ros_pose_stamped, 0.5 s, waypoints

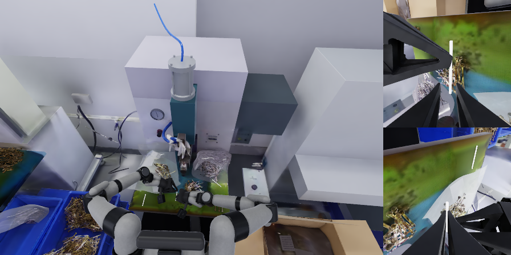R 341 43 115, 29 64 -71, 4 74 67, 2. L 379 58 123, -4 -68 -74, 5 73 -68, 20. Camera -122 -59 1201, 69 2 -72, 3 -100 0
right_pose: {position: {x: 0.3413, y: 0.0429, z: 0.1150}, orientation: {x: 0.073, y: 0.923, z: 0.355, w: 0.131}}
right_gripper: {position: 0.0022}
left_pose: {position: {x: 0.3795, y: 0.0581, z: 0.1229}, orientation: {x: -0.030, y: -0.931, z: 0.364, w: 0.009}}
left_gripper: {position: 0.0203}

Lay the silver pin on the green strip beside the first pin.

right_pose: {position: {x: 0.3417, y: 0.0428, z: 0.1153}, orientation: {x: 0.073, y: 0.923, z: 0.355, w: 0.131}}
right_gripper: {position: 0.0000}
left_pose: {position: {x: 0.3779, y: 0.0529, z: 0.1126}, orientation: {x: -0.034, y: -0.932, z: 0.360, w: 0.010}}
left_gripper: {position: 0.0005}
